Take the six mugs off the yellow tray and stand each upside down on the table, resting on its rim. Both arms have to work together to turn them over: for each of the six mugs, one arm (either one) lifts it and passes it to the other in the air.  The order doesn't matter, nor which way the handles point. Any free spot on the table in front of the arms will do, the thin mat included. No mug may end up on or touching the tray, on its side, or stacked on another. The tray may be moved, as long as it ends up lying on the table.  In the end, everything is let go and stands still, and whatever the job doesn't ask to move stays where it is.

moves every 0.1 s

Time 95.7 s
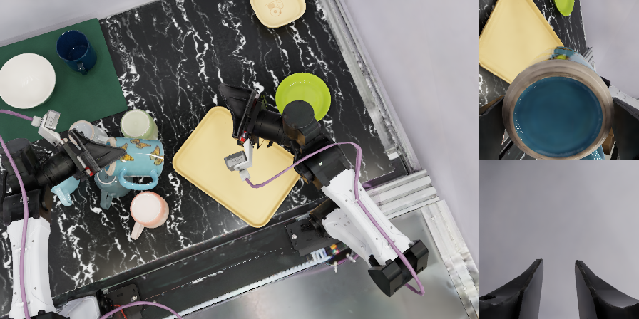C577 R488736337408511537486401495029 L431765311570540560550413500085

R514531502489509488500 L464518417495511536490
R506530501489504490500 L458506430495510537490
R500531501489500492500 L455496440497509537490
R496533502489499492500 L453498455499506538490
R495535503489499492500 L451504466501504539490
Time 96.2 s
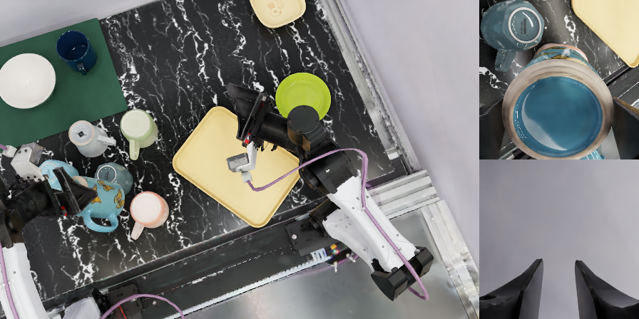C577 R492735337411514544483402496029 L409768288540574555588453500085

R495535502489499493500 L457519477503502538490
R495535503489499493500 L461529487505500538490
R495534503489499493500 L474543492506500532490
R495533503489499493500 L484551498506500527490
R496529502490499494500 L495548503506502520490
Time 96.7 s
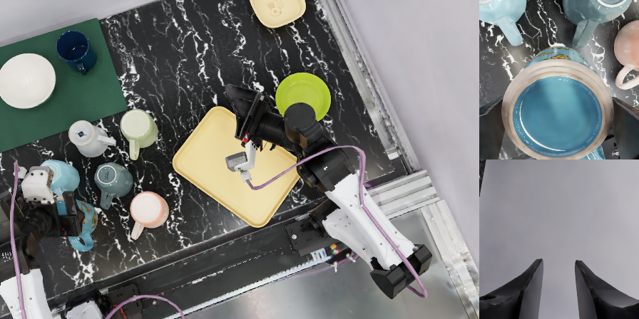C577 R491739338412519543479402500029 L399781279508584554600492498085

R498521500493499496500 L500542507506502515490
R500511498496500498500 L503531507506503509490
R500505498 L506524506505503505490
R500504499 L505514507505502502490
R500502500 L504506508505501501490
